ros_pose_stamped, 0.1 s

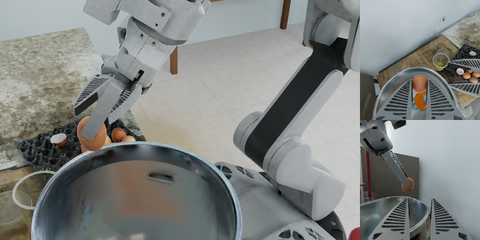R 668 160 353, 79 61 -1, 61 -79 0, 55. L 704 249 400, 49 -22 -84, -66 -72 -19, 36. Base. Camera 886 755 805, -44 -66 -61, -83 55 0
right_pose: {position: {x: 0.6680, y: 0.1596, z: 0.3527}, orientation: {x: -0.673, y: -0.231, z: -0.666, w: 0.225}}
right_gripper: {position: 0.0550}
left_pose: {position: {x: 0.7038, y: 0.2494, z: 0.3996}, orientation: {x: 0.885, y: -0.371, z: 0.281, w: 0.008}}
left_gripper: {position: 0.0356}
base: {forward: 0.0000, left: 0.0000, turn_left: 0.000}

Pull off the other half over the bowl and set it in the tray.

right_pose: {position: {x: 0.6622, y: 0.1910, z: 0.3696}, orientation: {x: -0.660, y: -0.292, z: -0.653, w: 0.231}}
right_gripper: {position: 0.0561}
left_pose: {position: {x: 0.7037, y: 0.2492, z: 0.3998}, orientation: {x: 0.885, y: -0.371, z: 0.281, w: 0.008}}
left_gripper: {position: 0.0328}
